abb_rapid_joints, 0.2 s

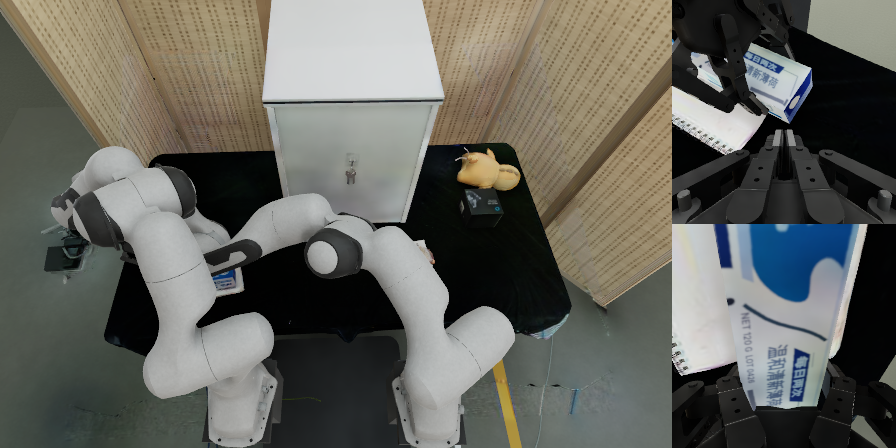R joints 36 70 43 -71 -28 139 108, 281 497 38, -22 33 -92, -97 -18 17, 58. L joints 23 43 22 -100 -11 95 146, 336 562 50, -53 -46 -71, -65 76 -1, 4. Camera -194 2 1182, 52 0 -86, 1 -100 1
T_ROB_R: MoveAbsJ [36.5,69.6,43.4,-70.6,-28.0,138.5,108.4], vmax, fine, tool0;
T_ROB_R: g_MoveTo 57.5;
T_ROB_L: MoveAbsJ [22.9,43.2,22.0,-100.2,-11.5,95.1,146.2], vmax, fine, tool0;
T_ROB_L: g_MoveTo 4.1;

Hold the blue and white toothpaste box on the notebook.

T_ROB_R: MoveAbsJ [37.2,65.6,40.5,-76.6,-32.6,144.9,114.0], vmax, fine, tool0;
T_ROB_R: g_MoveTo 57.6;
T_ROB_L: MoveAbsJ [23.0,43.9,21.7,-100.1,-11.7,95.6,145.9], vmax, fine, tool0;
T_ROB_L: g_MoveTo 3.8;
